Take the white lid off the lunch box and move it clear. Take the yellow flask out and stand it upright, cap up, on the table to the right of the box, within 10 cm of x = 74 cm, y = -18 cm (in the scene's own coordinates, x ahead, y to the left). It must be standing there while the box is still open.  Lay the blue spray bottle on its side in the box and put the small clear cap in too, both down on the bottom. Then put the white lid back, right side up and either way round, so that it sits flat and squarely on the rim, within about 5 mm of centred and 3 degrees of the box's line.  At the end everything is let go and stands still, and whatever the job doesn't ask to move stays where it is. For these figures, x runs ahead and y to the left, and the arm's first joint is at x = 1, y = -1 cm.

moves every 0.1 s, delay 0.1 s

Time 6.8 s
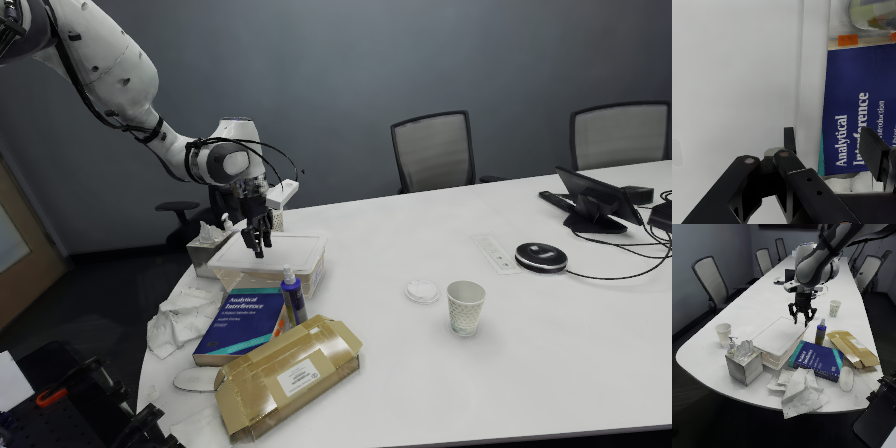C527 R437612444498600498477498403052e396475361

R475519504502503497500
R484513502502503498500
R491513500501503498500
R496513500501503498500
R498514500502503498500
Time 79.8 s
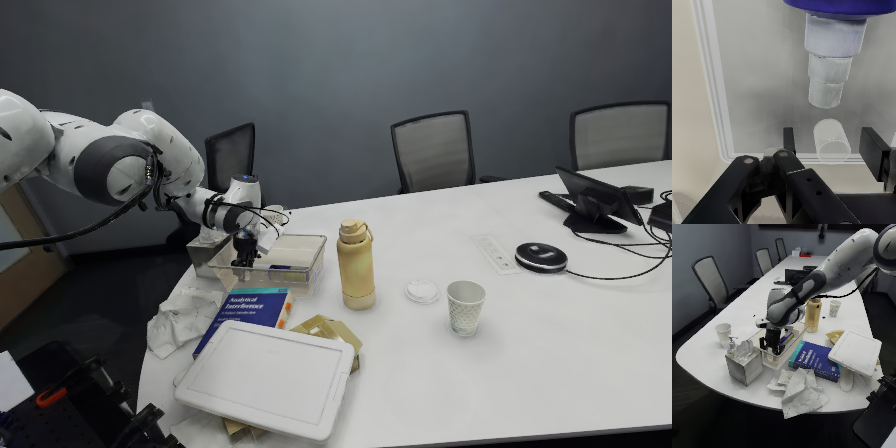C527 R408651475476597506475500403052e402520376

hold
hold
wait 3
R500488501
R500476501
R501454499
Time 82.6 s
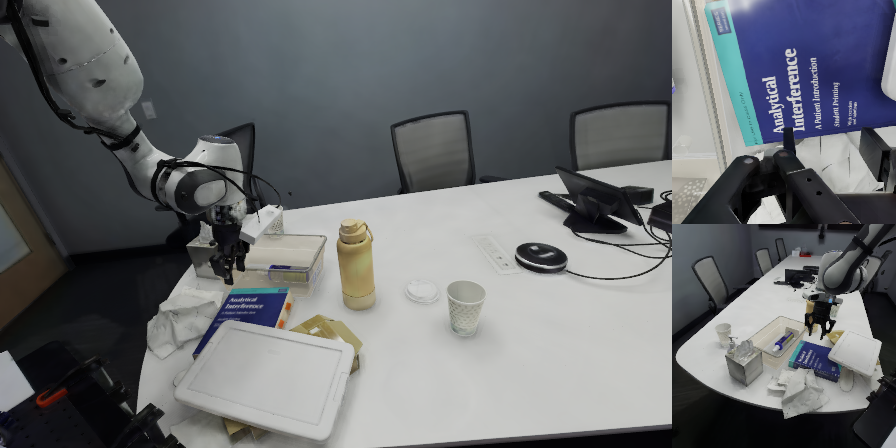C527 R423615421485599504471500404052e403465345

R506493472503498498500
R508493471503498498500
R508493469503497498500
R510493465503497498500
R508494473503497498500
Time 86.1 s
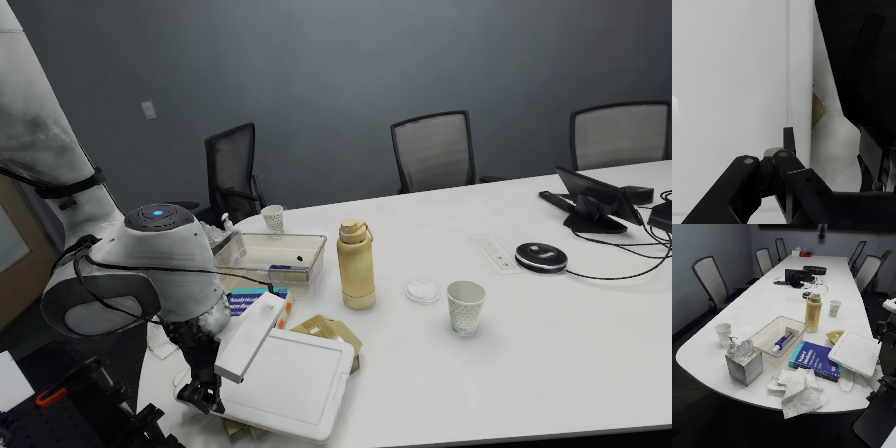C527 R440620344496600506468505405052e405454315

R511505510502495499500
R511504510502495499500
R511504510502496499500
R509504509501497499500
R506504508
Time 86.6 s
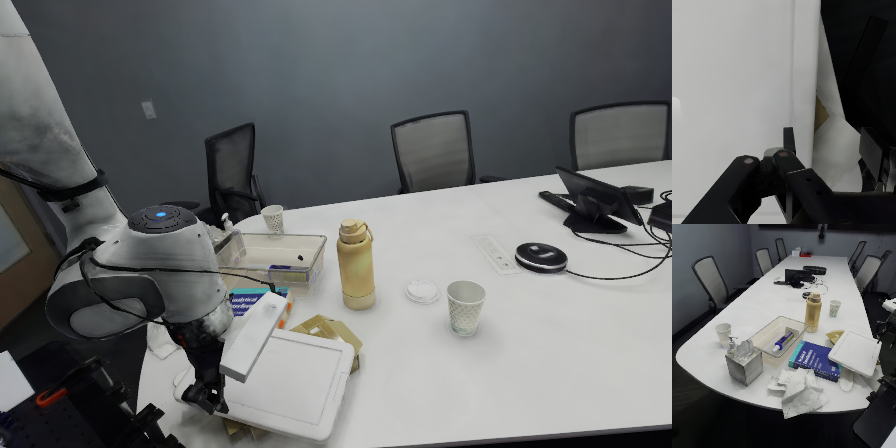C527 R442621345497600507470505405052e406455315

R502503506
R500501503
Re501500497
R499498501
R499498500
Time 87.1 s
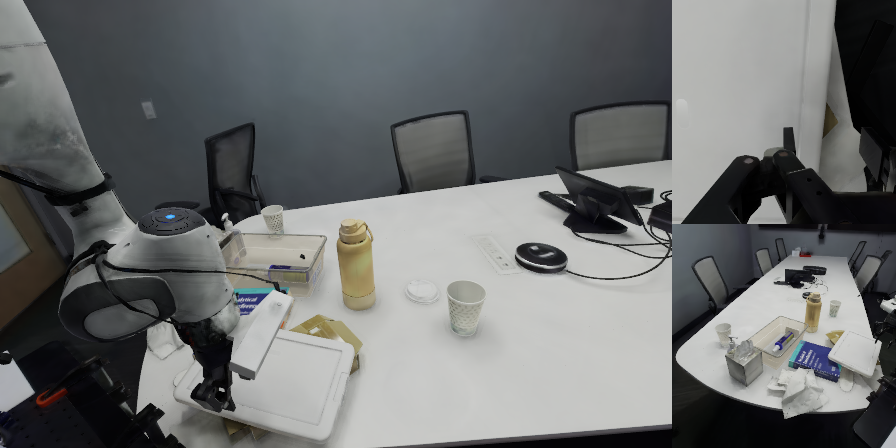C527 R443622346497600507473506404052e409457316

R499498499
R499498499
hold
hold
hold
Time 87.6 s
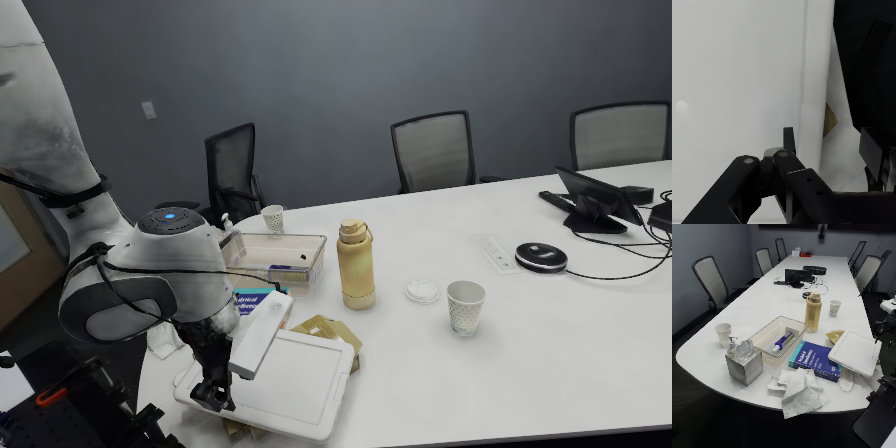C527 R443622346497600507471506404052e409457315

R499498500
R499498500
R499498500
hold
hold
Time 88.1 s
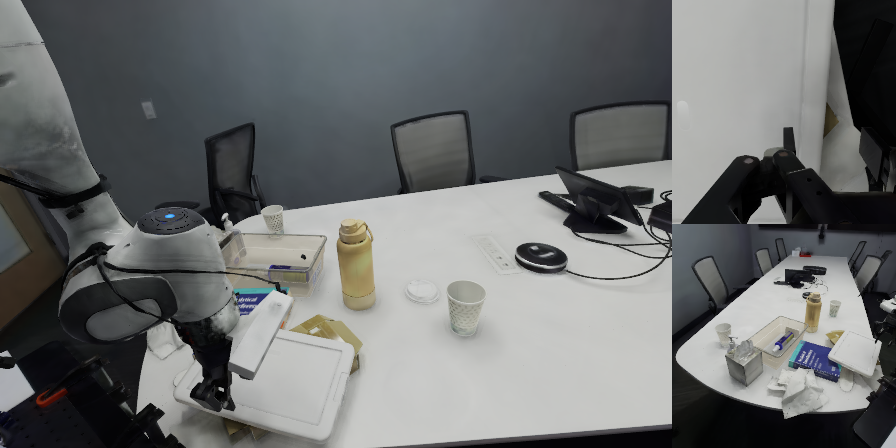C527 R443622346497600507471506404052e409457315

hold
R499499499
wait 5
R499509500
R498518501501501500500
R497529501
R498537502502502500500
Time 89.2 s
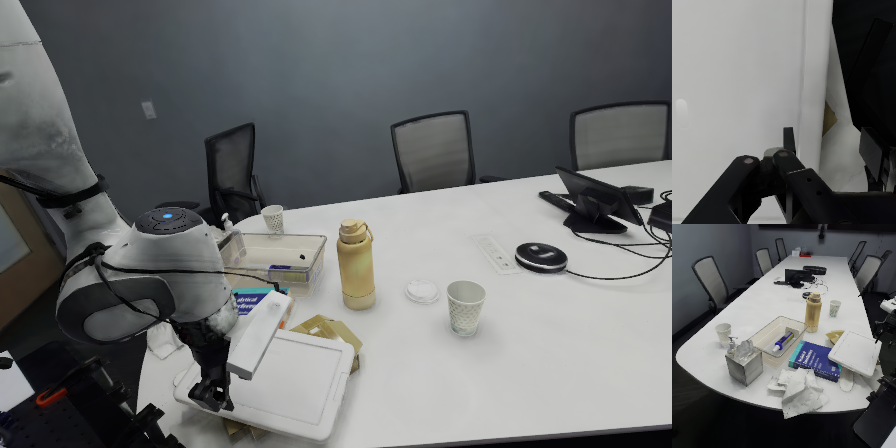C527 R442622346497600507471506404052e409457315

R498540503
R501532503
R504530504
R506526504
R507524503
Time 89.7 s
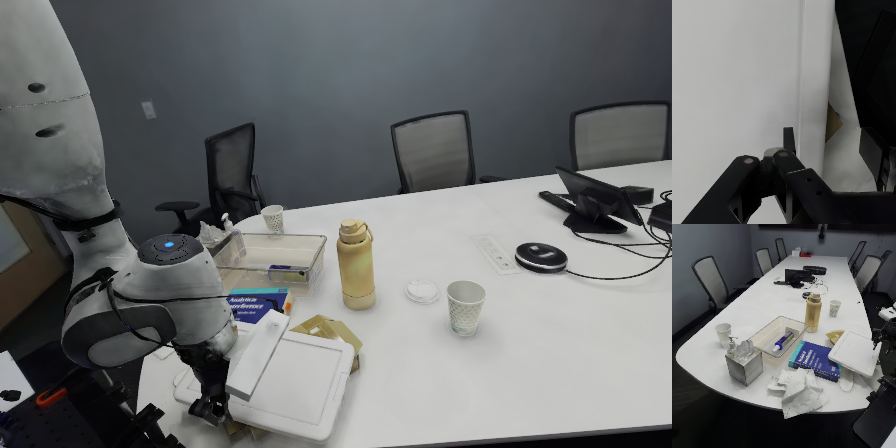C527 R440631346496599509469508405052e417464317

R506523503
R506520502
R506519502
R506519501
R506520501
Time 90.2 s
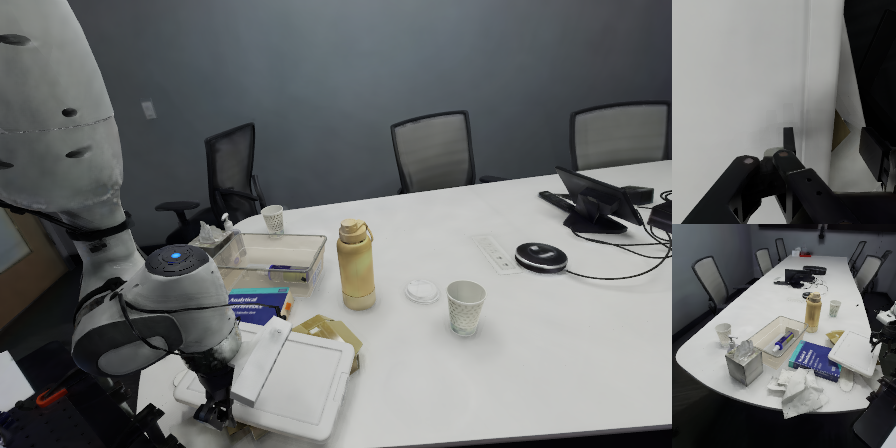C527 R440635347496599510470508405052e421468319

R506520501
R505517500
R505515500
R505512500
R506511500
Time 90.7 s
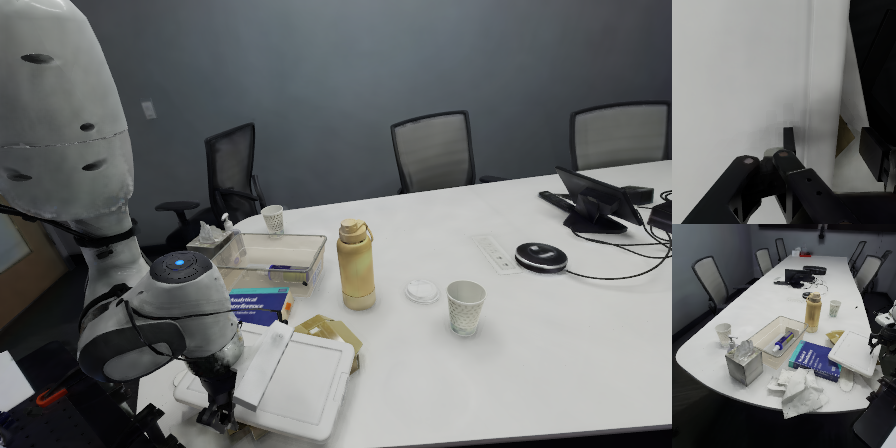C527 R440637348496599510469508405052e423470320

R506510499
R506510499
R504509499499500499460
R502507500500500499460
R501504500500500499460
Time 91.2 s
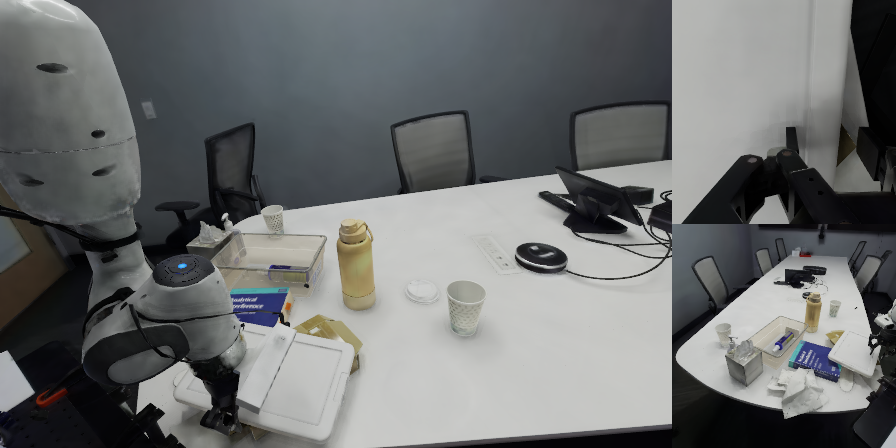C527 R442639348497600510470508405044e423471322

R500505496499501501460
R499506496499501501467
R499507499499500501473
R499507498499500501473
R499507498499500501473
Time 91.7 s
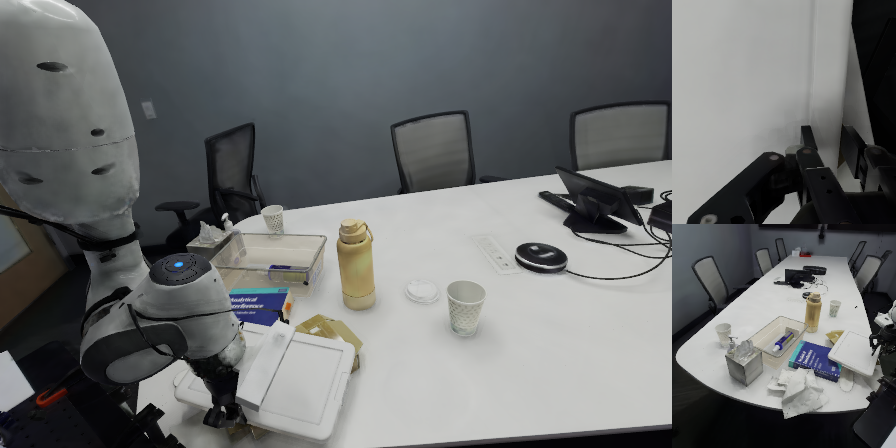C527 R442638348499600510470509405026e423471322

R499507498
R499507498
R499507498
R499507498
R499507498
R499507498
R499507498
R499507498
R499507498
R499507498
R499507498
R499507498
R499495498
R499483498
R497467502
R495451505
R489448516
R483450524
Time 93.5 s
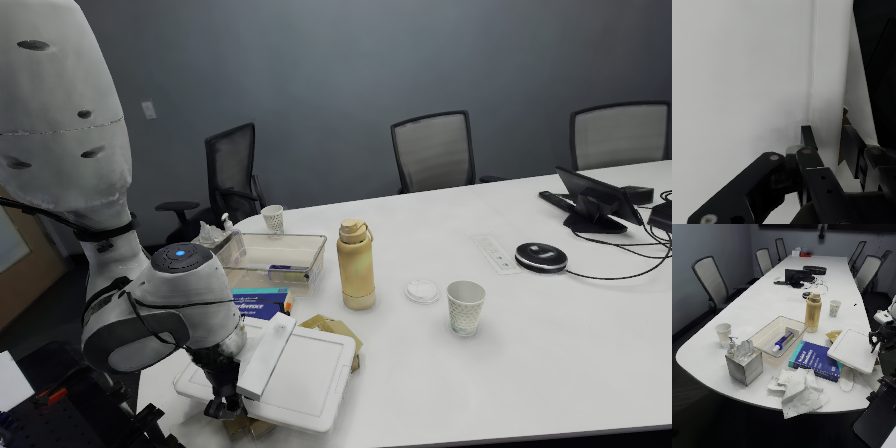C527 R443634350498600510470509405026e419467322

R479458526
R475468530
R474476534498500501490
R474481537
R479485528
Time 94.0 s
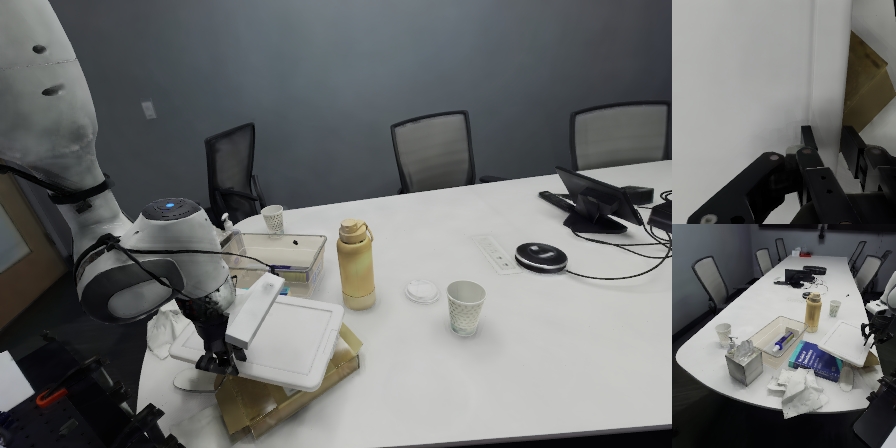C527 R437623363499599510471509405026e408459324

R482485529497500501490
R484485531
R484485536
R488486529
R489486529498500500490
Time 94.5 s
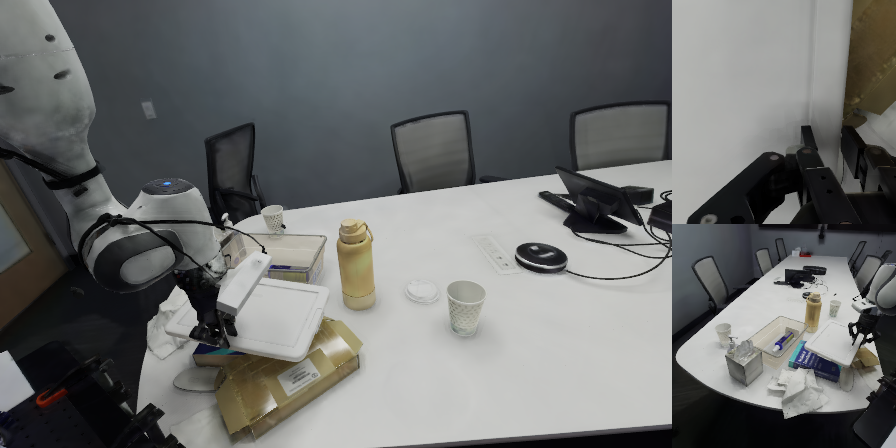C527 R430620378498600509472508404026e403457331

R489486531
R488486536
R490487529
R491487531498500500490
R493488533
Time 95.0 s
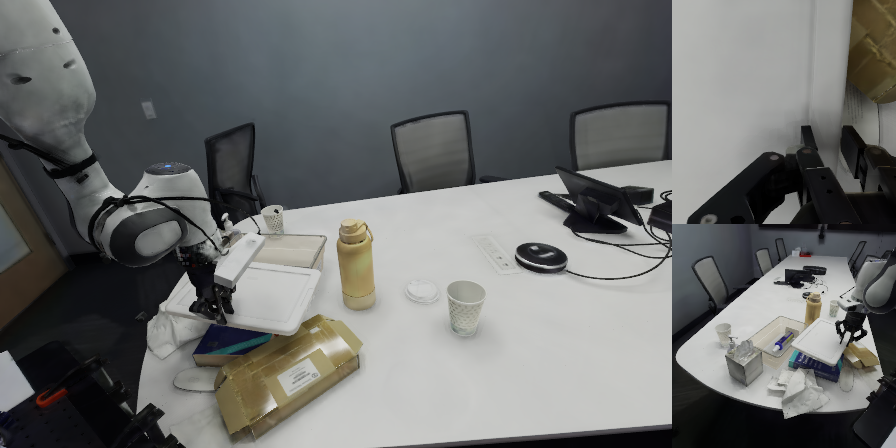C527 R425618391498600508472508404026e398457336

R493488538
R494490531
R496492533497500501490
R499493536497500501490
R500493542497500500490
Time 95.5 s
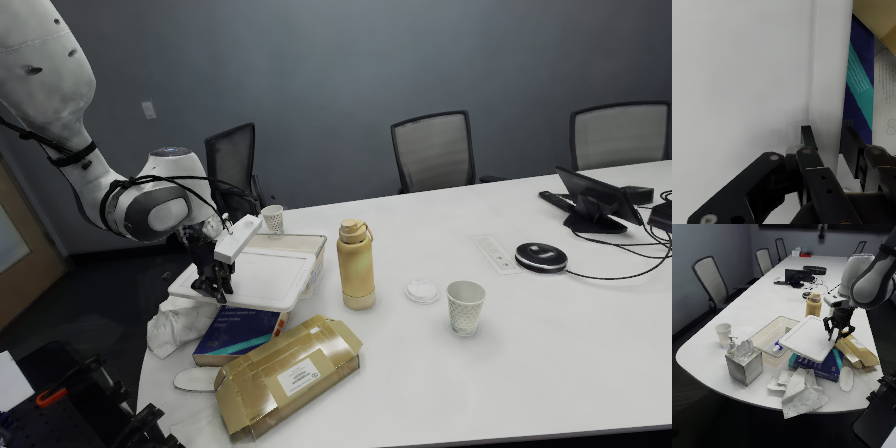C527 R423614404499600508473507404026e394458340

R501495534
R504495536e506510512
R508495537497499500490e509512512
R512494542497499501490
R510495535
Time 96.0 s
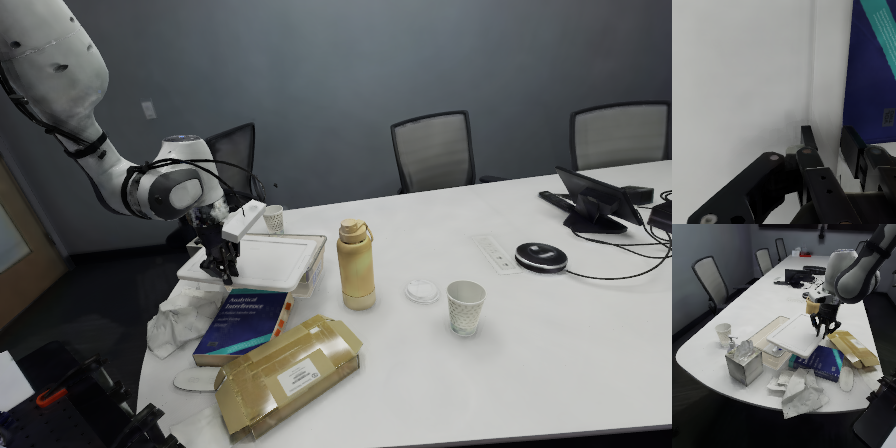C527 R423612419500600507473506404026e394460345

R510496537
R510498539
R510498543498499501490
R508498537
R505504533
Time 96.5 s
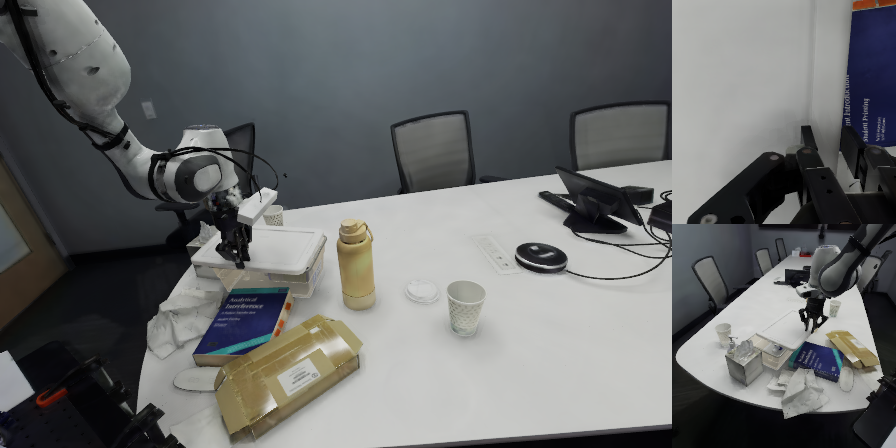C527 R428610432500600506473506404026e397465350

R503509527
R502511524
R501511520
R502509517
R502505512
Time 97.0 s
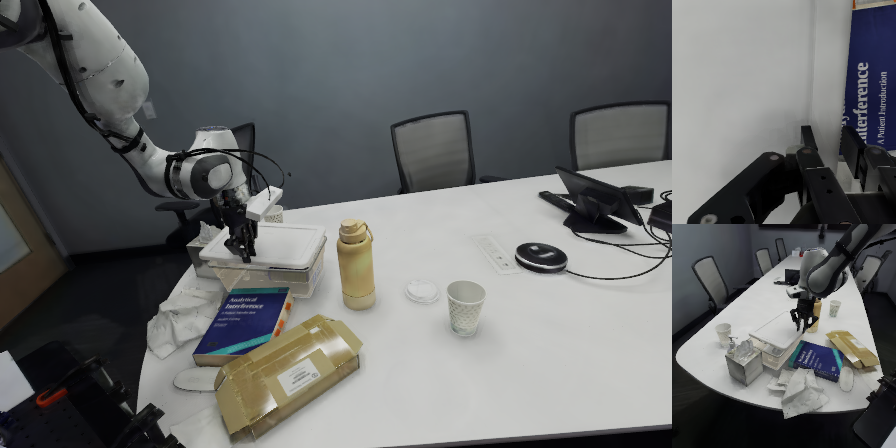C527 R429614442499600506474506404026e399471356

R502504509
R502503507
R502504506
R501504506
R501505506
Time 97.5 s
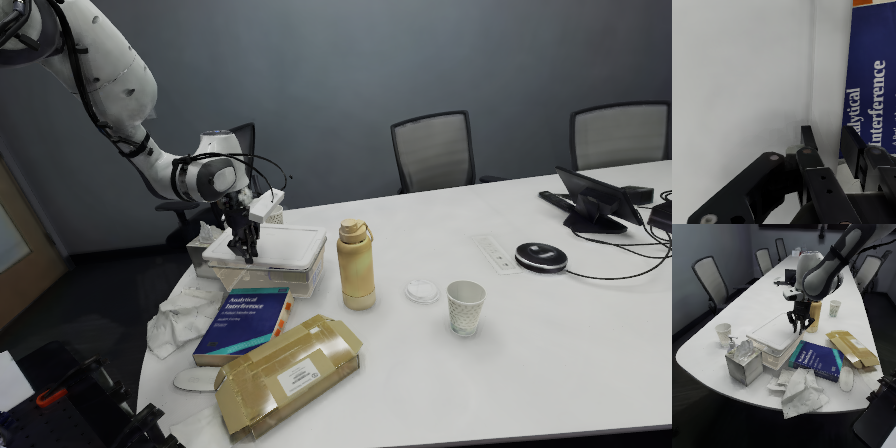C527 R429616445499600506474506404026e400475358

R502503505
R502501503
R503499501
R503497500
R503496500
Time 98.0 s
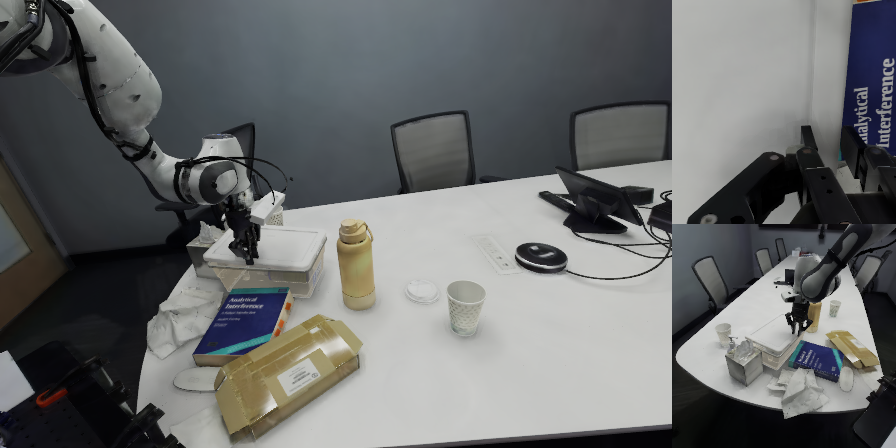C527 R428618447499600506474506404026e400477360

R503496499
R502497500
R501498499
hold
hold
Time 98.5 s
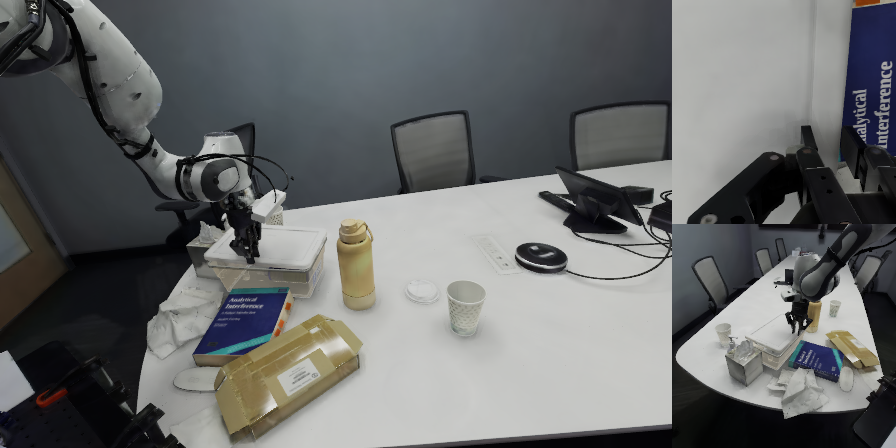C527 R429618447499600505474504404026e400477360

hold
R501503499499499499490
R502507499
R502510499
R501513500
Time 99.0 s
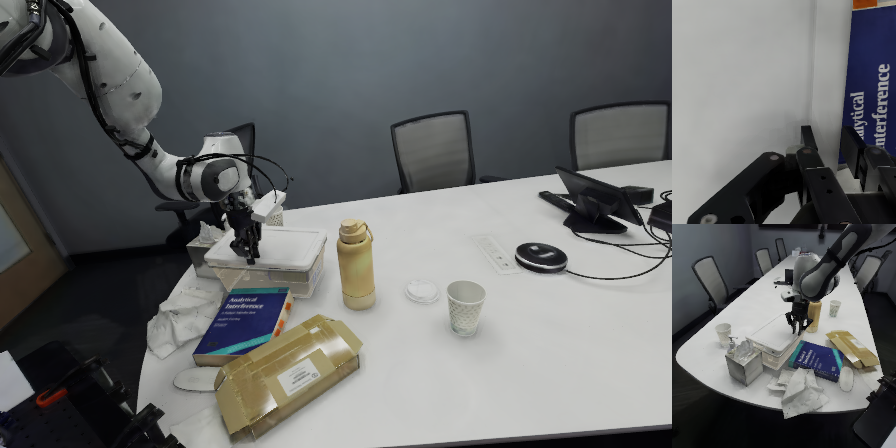C527 R429618446499600504475503403026e400477360

R501513501
R501513502
R501509503
R501506504
R499505505502500499490
